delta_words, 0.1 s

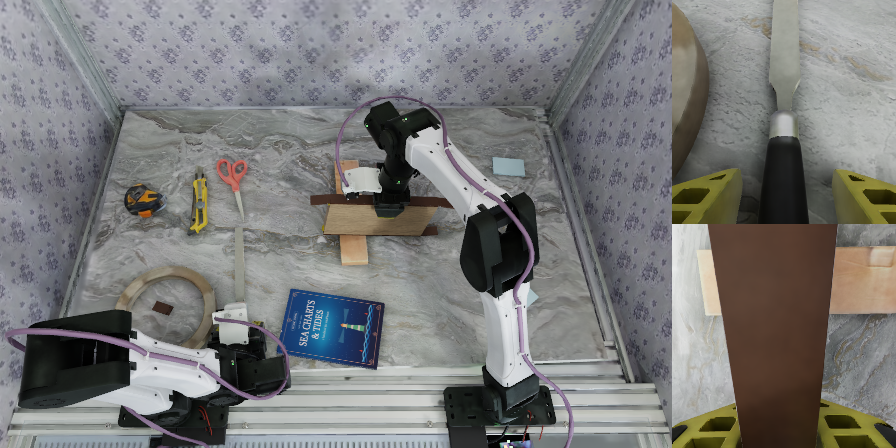R 97 845 522, -13 99 0, -5 0 100, 22. L -194 959 297, -9 62 78, 99 -1 12, 44. Camera 971, 0 87 49, 100 0 0

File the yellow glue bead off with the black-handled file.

R right 1 down 3 near 1 tipnear 1 tipright 1 close 22 L left 2 down 1 away 1 tipleft 1 open 1
